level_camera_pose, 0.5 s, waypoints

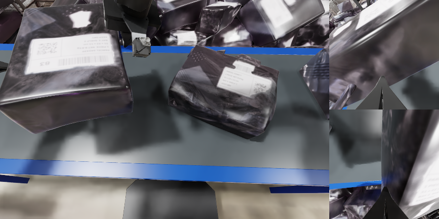R -96 218 312, -41 90 15, -89 -35 -29, 0. L -357 240 255, 89 41 21, -1 47 -88, 0. Base. Camera 469, -1 87 50, 100 1 0
R476554328459590515411465471000 L411560314589541521499547412000 B500500500

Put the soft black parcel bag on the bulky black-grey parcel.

R476554328459590516411465471000 B503475500
